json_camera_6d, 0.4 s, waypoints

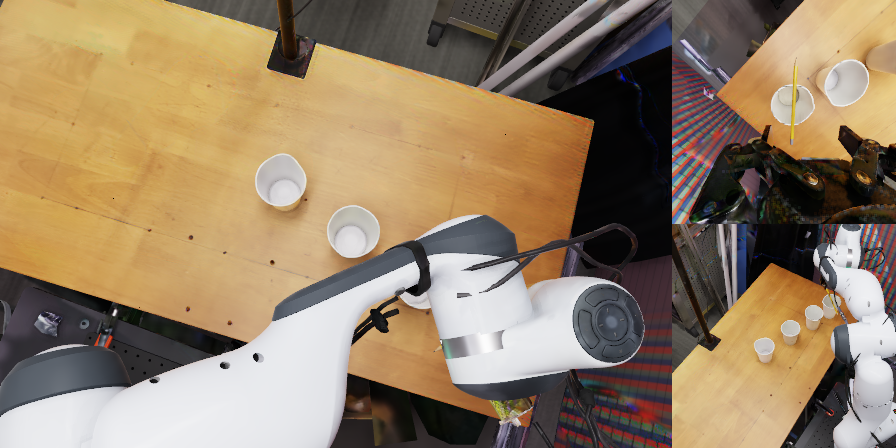R 237 138 844, -1 16 99, -51 -85 13, 80. Camera 1063, 2 -20 -98
{"arm": {"position": [0.237, 0.138, 0.844], "rotation": [-0.861, 0.499, -0.092, -0.508, -0.851, 0.132], "gripper": 0.080}}

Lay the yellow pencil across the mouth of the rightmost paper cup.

{"arm": {"position": [0.235, 0.142, 0.841], "rotation": [-0.867, 0.483, -0.121, -0.497, -0.852, 0.161], "gripper": 0.079}}
